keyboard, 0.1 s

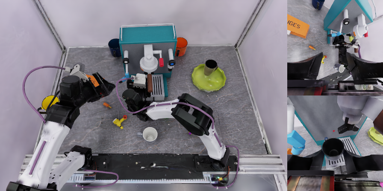R -32 839 546, 17 12 98, 98 1 -17, 65. L -186 698 430, 35 47 81, 82 -58 -2, 84. Camera 952, -2 87 49, 100 2 0

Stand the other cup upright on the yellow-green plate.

R> s3 e1 x41
